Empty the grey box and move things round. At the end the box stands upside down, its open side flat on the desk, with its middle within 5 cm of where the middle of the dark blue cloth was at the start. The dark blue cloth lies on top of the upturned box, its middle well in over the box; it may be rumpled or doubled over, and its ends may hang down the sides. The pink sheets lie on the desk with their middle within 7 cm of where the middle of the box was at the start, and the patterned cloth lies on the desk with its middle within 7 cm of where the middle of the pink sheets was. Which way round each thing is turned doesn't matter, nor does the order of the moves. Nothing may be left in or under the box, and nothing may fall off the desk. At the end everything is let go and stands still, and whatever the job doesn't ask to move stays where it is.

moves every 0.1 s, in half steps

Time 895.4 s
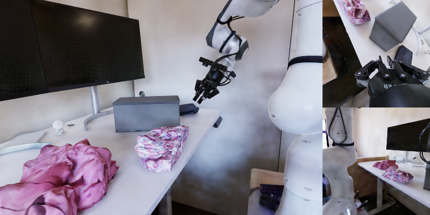C513 R541544475438577486444469577026e583445375

R526494576521452479508
R526496573521450479508
R526498573521450479510
R523500573520452477505
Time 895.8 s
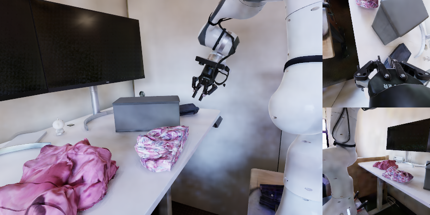C513 R543543489453587486423467555036e579449384

R522502575520452477510
R522502575520452477505
R520504576521452476510
R522504578521452476505
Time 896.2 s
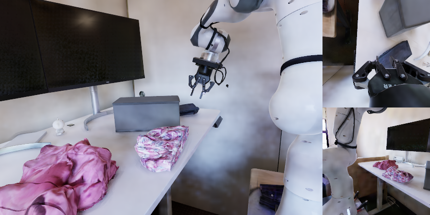C513 R544544500466594489410472533047e575453391

R519504555514466483500
R520504554513468484505
R523506551513470484505
R523504551514470486500
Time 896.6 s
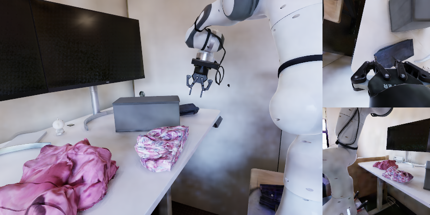C513 R545544508475597492404477516055e572456395

R520504539511478489500
R517504534510480490505
R519504530507482490505
R520502528507484490500
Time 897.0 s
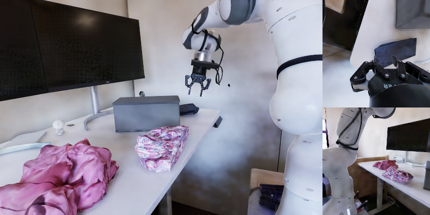C513 R545544512480598495402480507060e571458397

R520502528507484490500
R520504525507486493500
R520504525507486493500
R519504524506486491500
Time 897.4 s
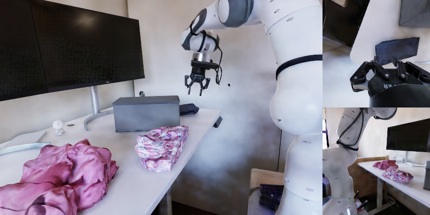C513 R545544516483599498401483500060e570460399

R519504518504488493500
R518502513503492494500
R518502507500494497500
R518502504
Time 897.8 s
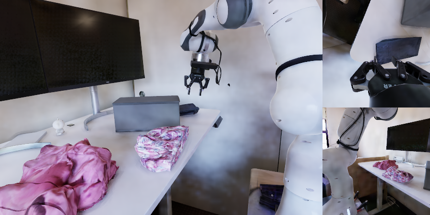C513 R545544517485599500401485497060e570460400

R520502503
R520502503
R518502501
R516502501
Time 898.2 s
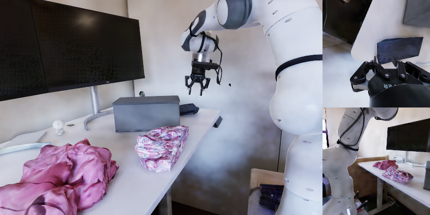C513 R547545518486599500401486496060e570461400

R510500499
R503498497
R499498493
R497498494
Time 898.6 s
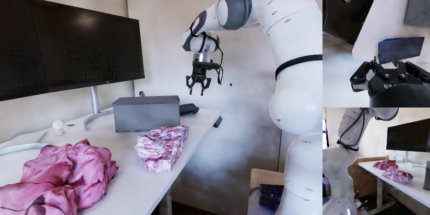C513 R548545518486599500401486496060e570461400

R497498494
R499500496
hold
hold
